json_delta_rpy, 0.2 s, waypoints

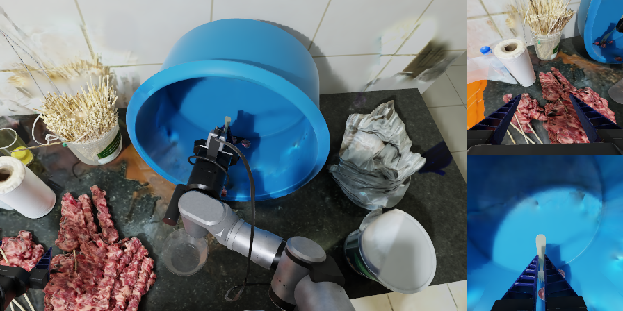R 624 -151 170, 92 -38 -11, -39 -92 1, 12. L 343 331 196, 80 -19 -58, -25 -97 -2, 103. Camera 152 -9 959, 43 -17 -89, -15 -98 12

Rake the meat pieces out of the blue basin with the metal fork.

{"right": {"position": {"x": -7.6, "y": 4.4, "z": -4.0}, "rotation": {"roll": 0.4, "pitch": 1.0, "yaw": -0.6}, "grip": 0.00}}
